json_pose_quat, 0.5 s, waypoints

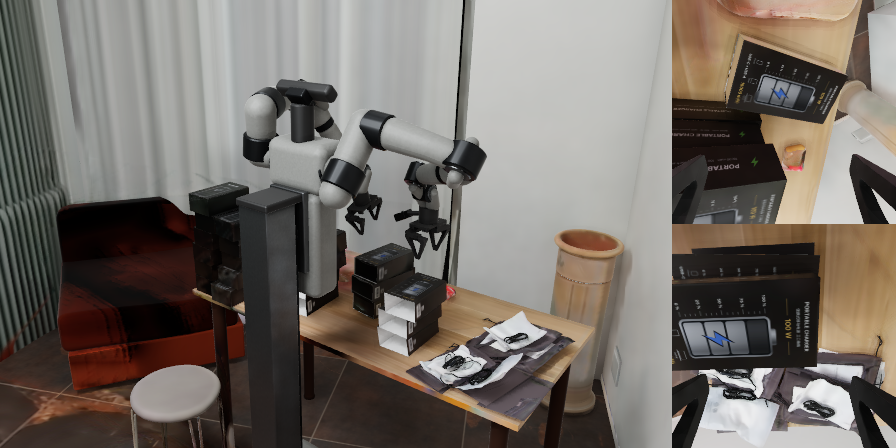R 300 -190 277, -2 -1 -100, 100 -3 -2, 89. L 442 134 243, 30 -6 -95, 95 8 29, 89. Camera -1144 -1067 969, 72 61 -34, 65 -76 0
{"right": {"position": [0.300, -0.190, 0.277], "rotation": [0.002, -0.717, -0.697, 0.010], "gripper": 0.089}, "left": {"position": [0.442, 0.134, 0.243], "rotation": [0.131, 0.672, 0.725, 0.079], "gripper": 0.089}}

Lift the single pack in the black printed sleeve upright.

{"right": {"position": [0.299, -0.188, 0.278]}, "left": {"position": [0.456, 0.121, 0.223], "rotation": [0.106, 0.745, 0.645, 0.137]}}
